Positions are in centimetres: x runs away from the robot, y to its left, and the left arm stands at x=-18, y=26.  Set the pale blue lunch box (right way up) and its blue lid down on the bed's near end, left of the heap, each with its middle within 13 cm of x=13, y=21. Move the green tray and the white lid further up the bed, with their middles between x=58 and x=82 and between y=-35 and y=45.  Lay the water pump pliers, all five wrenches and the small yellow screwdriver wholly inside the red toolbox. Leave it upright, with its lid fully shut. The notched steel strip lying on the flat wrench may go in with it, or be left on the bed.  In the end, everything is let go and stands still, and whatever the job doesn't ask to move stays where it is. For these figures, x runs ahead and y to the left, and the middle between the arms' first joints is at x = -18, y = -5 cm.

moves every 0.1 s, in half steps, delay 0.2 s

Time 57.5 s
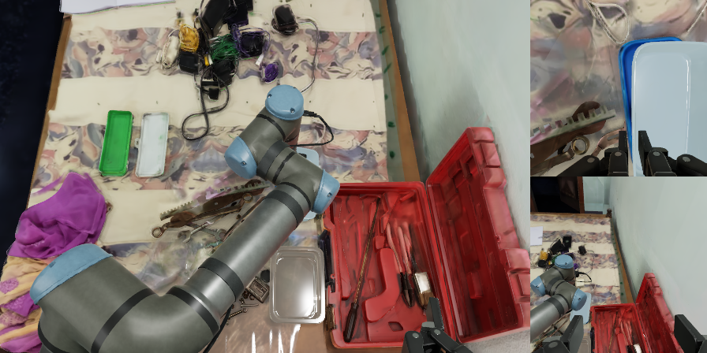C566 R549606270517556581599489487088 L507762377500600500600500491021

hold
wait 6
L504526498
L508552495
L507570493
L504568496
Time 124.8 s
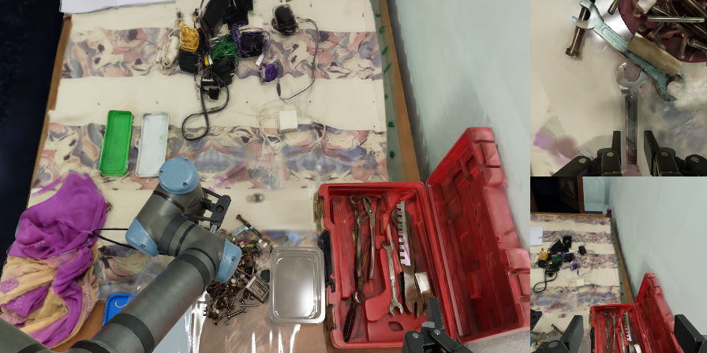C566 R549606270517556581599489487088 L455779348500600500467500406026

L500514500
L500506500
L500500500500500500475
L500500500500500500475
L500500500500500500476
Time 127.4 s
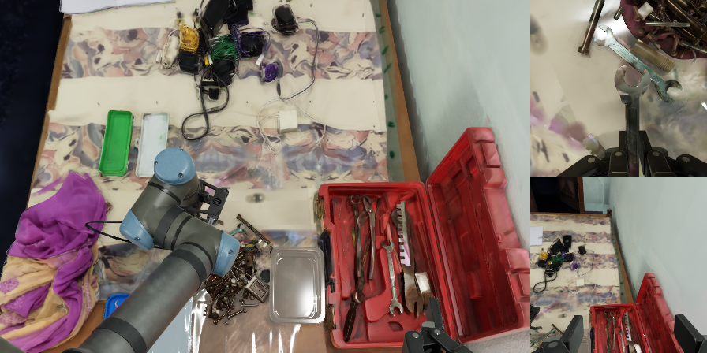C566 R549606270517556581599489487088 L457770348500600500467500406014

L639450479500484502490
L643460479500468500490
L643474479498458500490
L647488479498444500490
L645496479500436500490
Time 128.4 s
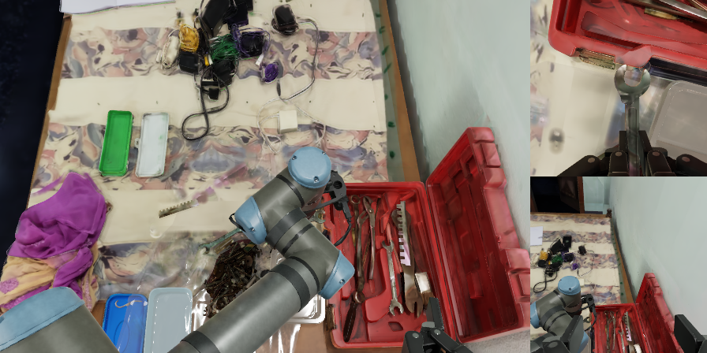C566 R549606270517556581599489487088 L517756341500600500528500404014

L641506477500426500490
L642506477500426500490
L641506479500428502490
L641506479498426502490
L641506477498426502490
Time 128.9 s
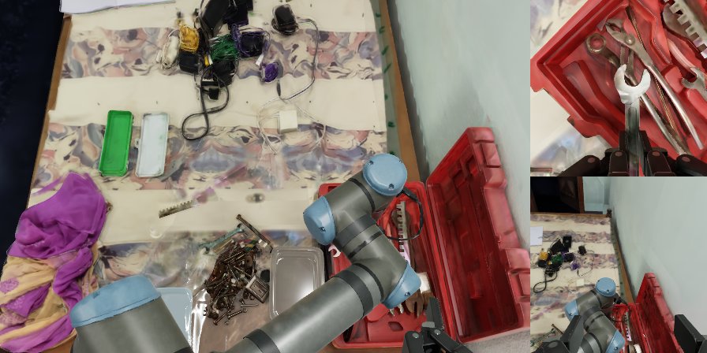C566 R549606270517556581599489487088 L550756336500600500577500436014

L637518477500428500490
L629532478500432500490
L589558484500454500490
L555576489498472502490
L520572494500490502490
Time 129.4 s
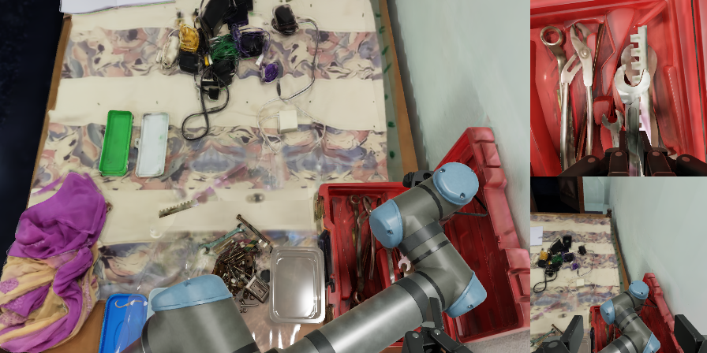C566 R549606270517556581599489487088 L584759332500600500600500493014

L510556497
L502528496500500500514
L502512498500500500508
L500506496498500500508
L500506498
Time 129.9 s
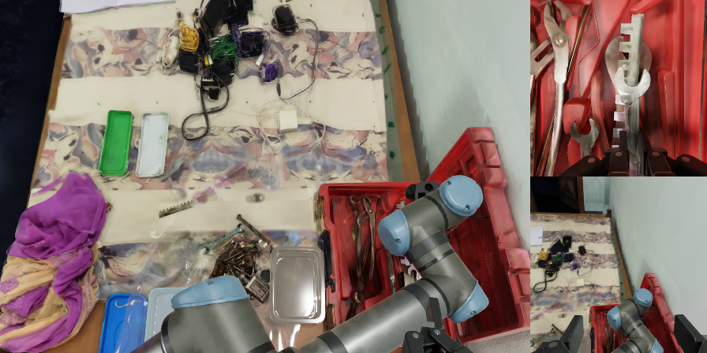C566 R549606270517556581599489487088 L588770331500600500600500502018

L500506496
L498506500
L498506500
L500504500
hold
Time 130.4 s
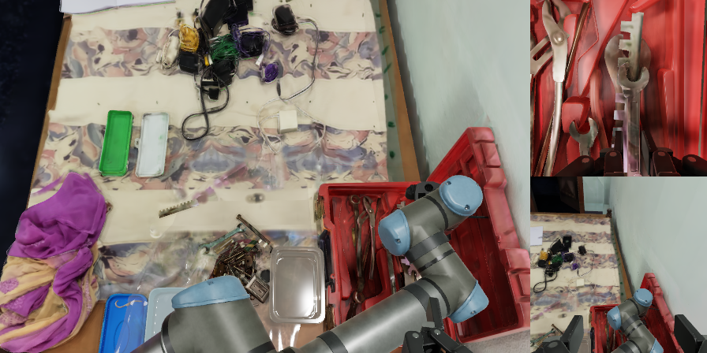C566 R549606270517556581599489487088 L588770331500600500600500502022

hold
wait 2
L496470500
L494442501500502500500
L462424501502510500500
L432428506502518500500
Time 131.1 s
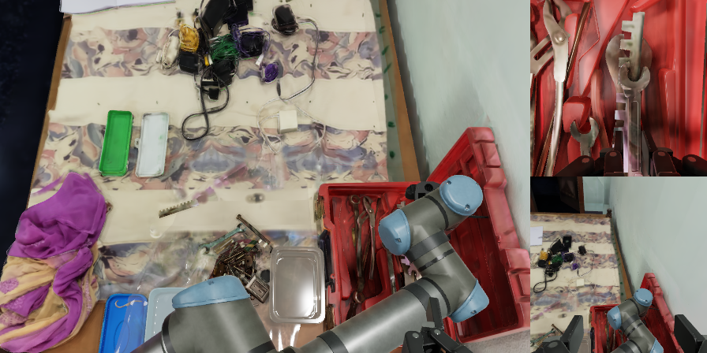C566 R549606270517556581599489487088 L588769331500600499600500502022

L388458508502528500500
L373486512500534500500
L358504511500538500500
L361506513500536498500
L358506511500536498505
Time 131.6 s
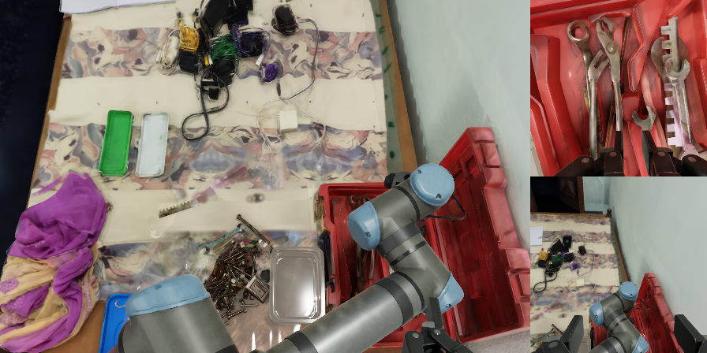C566 R549606270517556581599489487088 L571760332499600500599501486022

L360506511500536498505
L360506511500536500506
L361506513502536500500
L359508513502536500500
L358508511502536500500
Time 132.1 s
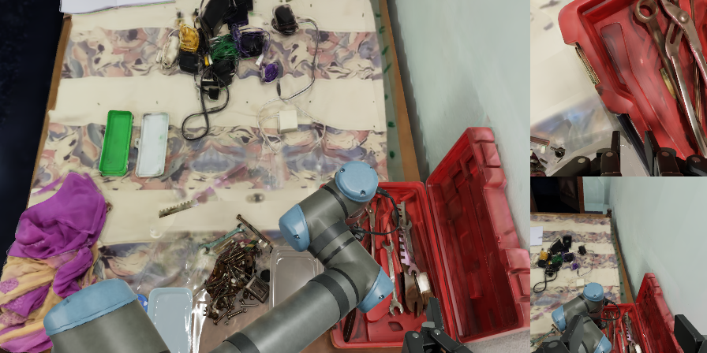C566 R549606270517556581599489487088 L538762334500600499591500458027

L358506511500536500500
L360506511500536500500
L361508513500536500500
L360508511500536498500
L360508511500536498505
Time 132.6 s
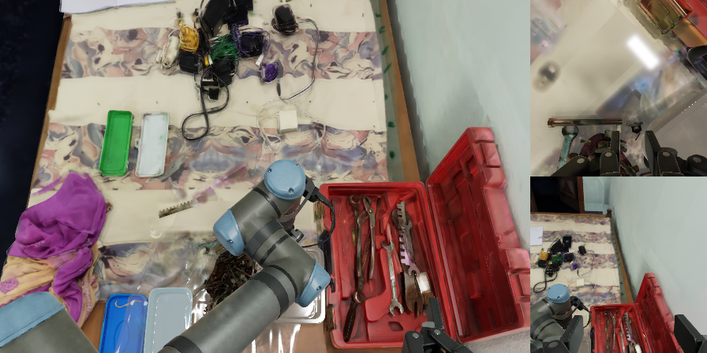C566 R549606270517556581599489487088 L502765337499600500573500431028

L358508511500536500505
L380508511502532500505
L400506509502526500500
L448502505502514500500
L478498500
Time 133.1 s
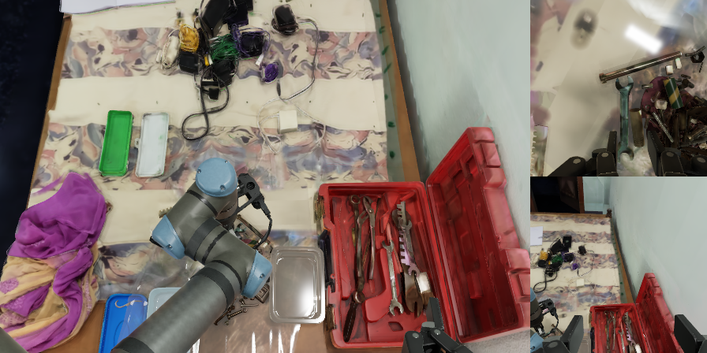C566 R549606270517556581599489487088 L472767340500600500551500414033

hold
hold
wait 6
L527518512500498500494
L554538521500498500494
L567564528498498500490
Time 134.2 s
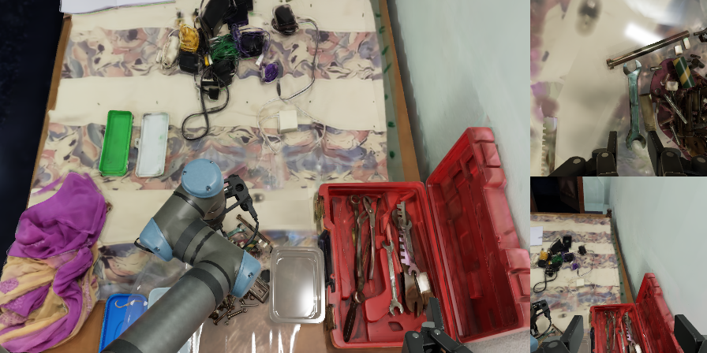C566 R549606270517556581599489487088 L467767340499600500548501412033

L558576523498498500495
L533566513498498500495
L512548503
L496530498
L494530497
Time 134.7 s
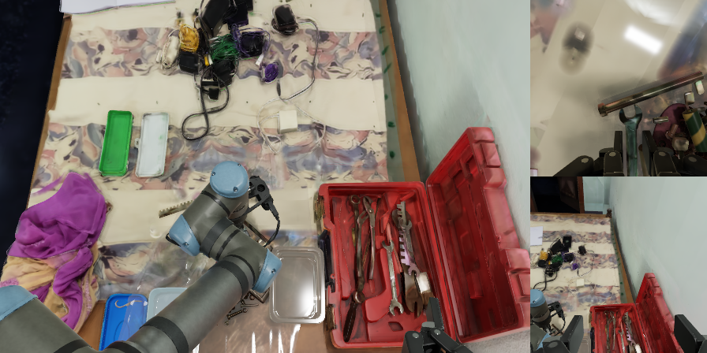C566 R549606270517556581599489487088 L479780345499600500549500413023

L496518498
L496510498
L498504500500500500478
L498502500500500500478
L498502500500500500480
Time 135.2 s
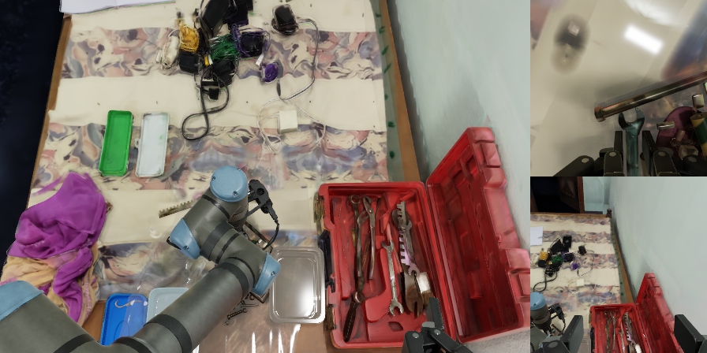C566 R549606270517556581599489487088 L479784344499600500549500413021

L498502500500500500486
L498502500500500500486
L498502500500500500486
hold
L494480505
L493460509
L493432513
L495422512
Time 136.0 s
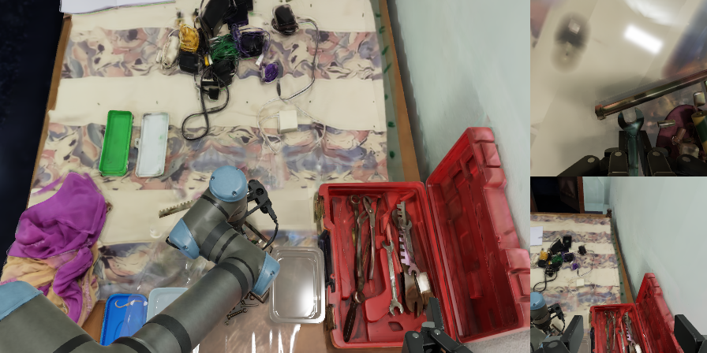C566 R549606270517556581599489487088 L478783344499600500549500413014

L497446508
L501476506
hold
hold
hold
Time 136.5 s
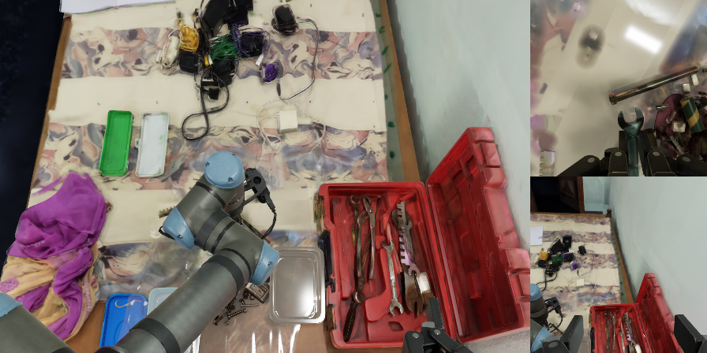C566 R549606270517556581599489487088 L477772346499600500549500413014

hold
L524480502
L548462500
L586442500500492500490
L606434498498486500490
L627440500496474500490
L630454498494466503490
L637474500494452505490
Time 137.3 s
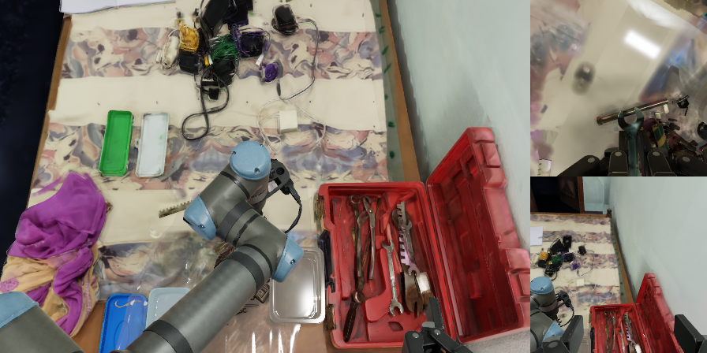C566 R549606270517556581599489487088 L493762347499600499555500416014

L638484497494444505490
L638496497492436505490
L638498497490432505490
L638504497490432505490
L638504497492432505490
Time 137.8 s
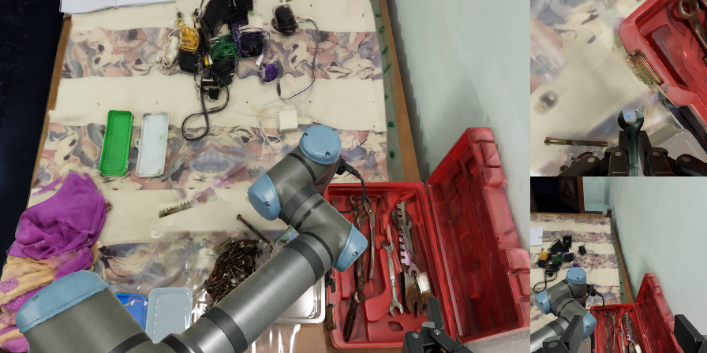C566 R549606270517556581599489487088 L524757347498600494584498446014

L622526497492440505490
L606548498492446505490
L566570498494468503490
L540576498498482502490
L514562497
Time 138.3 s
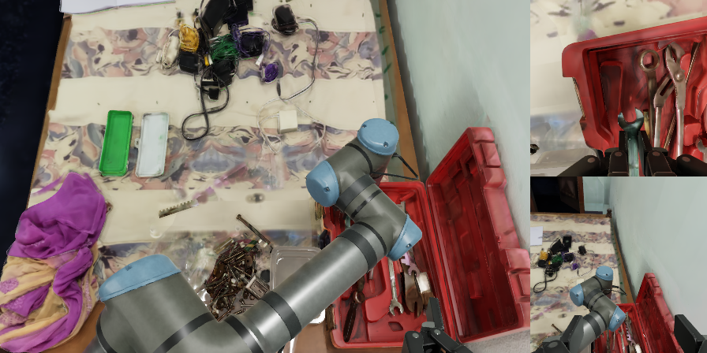C566 R549606270517556581599489487088 L551762347499599487600500491014

L508548495
L500522498500500500514
L500512498500500500508
L500502498500500500508
hold
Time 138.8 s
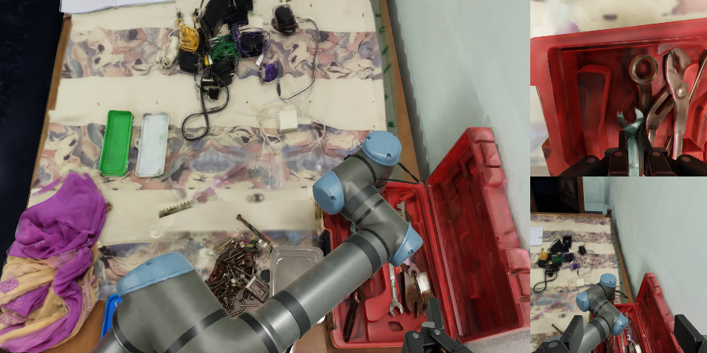C566 R549606270517556581599489487088 L554773347499599486600500496019

hold
hold
hold
hold
L502468500
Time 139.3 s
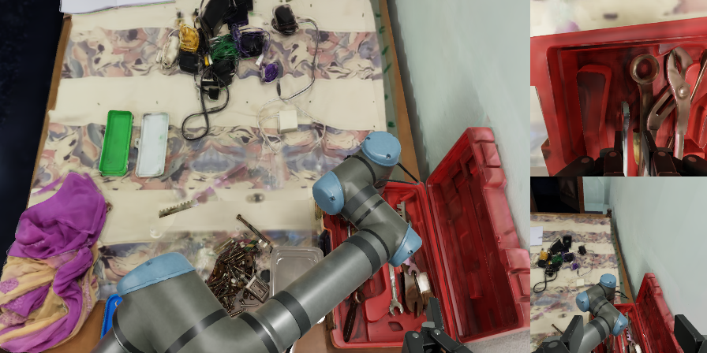C566 R549606270517556581599489487088 L554773347499599486600500496022

L502438500
L513396491501498484500
L524378480501496472500
L541376466503494449500
L549390459505492439500
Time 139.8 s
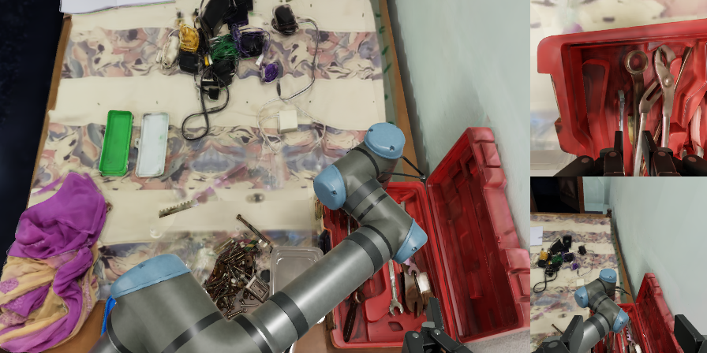C566 R549606270517556581599489487088 L556761345504599486600495497022

L554400453506490431505
L554400453506490431505
L554404453506492431506
L552404455504492431500
L552404455504492431500
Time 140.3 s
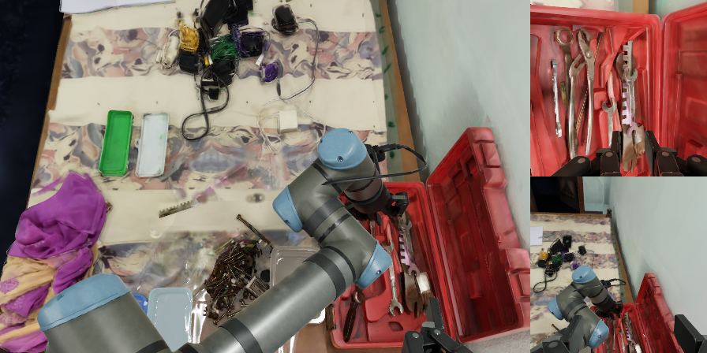C566 R549606270517556581599489487088 L568736335552585492585448502027

L552404453504490431500
L554404451506492433500
L556404449506492433500
L548418455505492439506
L543432460503494445506
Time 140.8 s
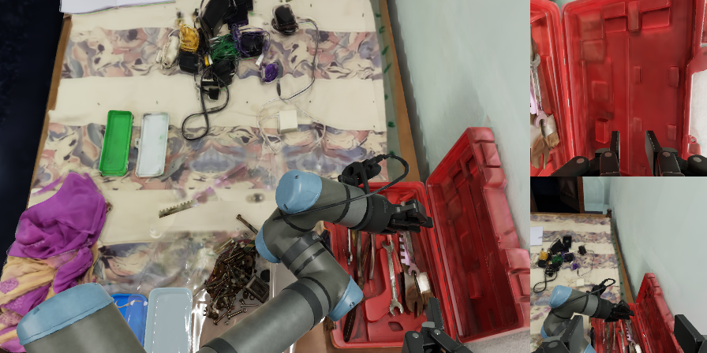C566 R549606270517556581599489487088 L581713325589545500545411503029

L524464480501496470505
L511490493499498488500
L500504502
hold
hold
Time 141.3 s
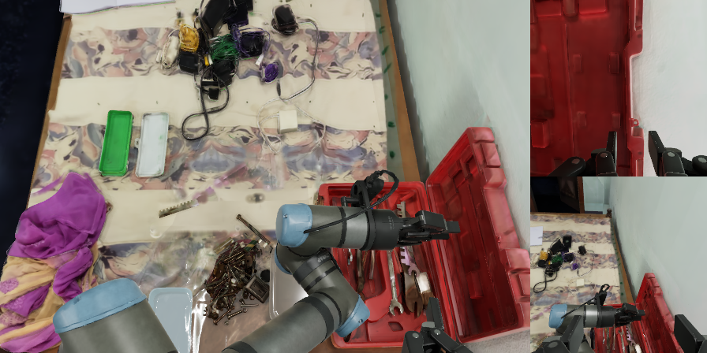C566 R549606270517556581599489487088 L587702319598517504517402502035

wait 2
L521506512502500498500
L543508526501500494500
L570512540501500490500
L580514545499500488500
L581514535499500490500
